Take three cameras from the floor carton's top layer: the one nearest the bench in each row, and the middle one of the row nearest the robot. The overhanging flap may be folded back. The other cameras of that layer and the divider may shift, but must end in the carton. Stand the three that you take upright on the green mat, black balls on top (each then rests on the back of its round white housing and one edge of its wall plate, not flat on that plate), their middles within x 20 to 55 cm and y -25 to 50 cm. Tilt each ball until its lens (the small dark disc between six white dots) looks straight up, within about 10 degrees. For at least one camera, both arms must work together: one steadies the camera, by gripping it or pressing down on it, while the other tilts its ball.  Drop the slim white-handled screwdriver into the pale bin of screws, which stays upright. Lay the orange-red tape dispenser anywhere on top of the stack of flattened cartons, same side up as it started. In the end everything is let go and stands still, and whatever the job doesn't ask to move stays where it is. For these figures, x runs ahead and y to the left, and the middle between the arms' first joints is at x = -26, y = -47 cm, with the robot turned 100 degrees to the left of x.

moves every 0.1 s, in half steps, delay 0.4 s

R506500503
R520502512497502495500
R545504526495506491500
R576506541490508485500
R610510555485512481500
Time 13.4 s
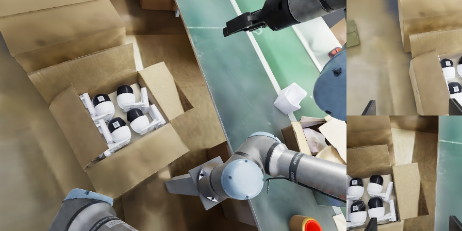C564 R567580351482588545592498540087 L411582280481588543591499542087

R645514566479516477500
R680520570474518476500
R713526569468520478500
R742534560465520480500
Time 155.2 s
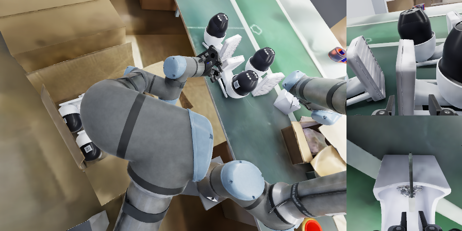C564 R704657357527590535421500561020 L597653381581540543541514410045

hold
hold
hold
hold
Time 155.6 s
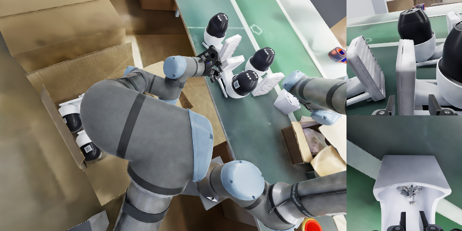C564 R704658357527590535421500561020 L597653381581540543541514410045

R500486500500500500540
R500474500500500500540
R500472500500500500540
R501464502500500500540
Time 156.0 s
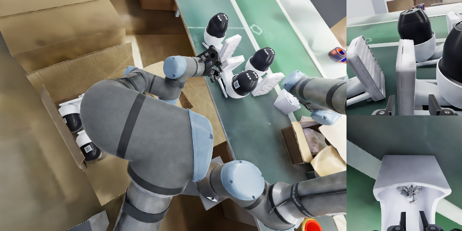C564 R704658357527590535421500561020 L597653381581540543541514410045

R501460502500500500540
R501464502500500500537
R501460502499500498527
R500456500499500498527
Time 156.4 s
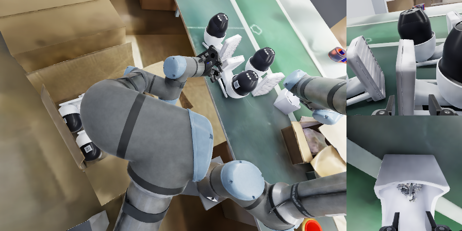C564 R704655357526590535421500561050 L597653381581540543541514410045

R500462500499500498513
R501472502
R501482502
R501488502
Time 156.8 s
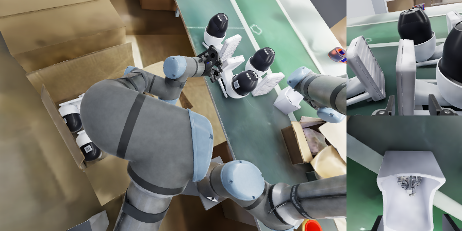C564 R704651357526590534421500561086 L597653381581540543541514410045

R499492503
R499494503
R499496503
hold
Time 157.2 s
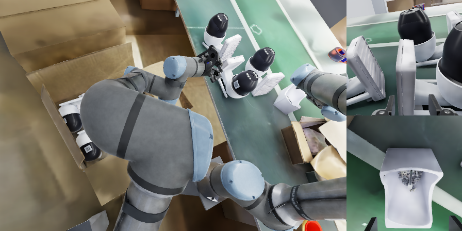C564 R704648357527590534421500561087 L597653381581540543541514410045

hold
hold
hold
R508484485
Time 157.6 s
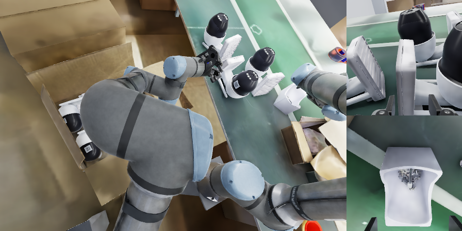C564 R704647357527590534421501561087 L597653381581540543541514410045

R524436447504498498500
R544370386506494495500
R553296314508490489500
R544320334506492490500
R526278283506490486500
R512334333505494488500
R487296286506492486500
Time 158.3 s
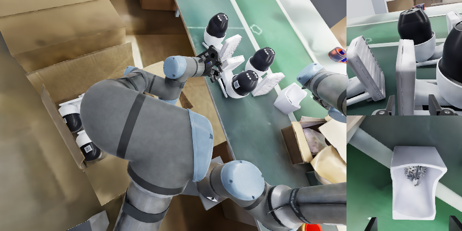C564 R708638349528589536420501560087 L597653381581540543541514410045

R483346335505494488500
R455314295505492484500
R458362343504494486500
R432344319502492483500
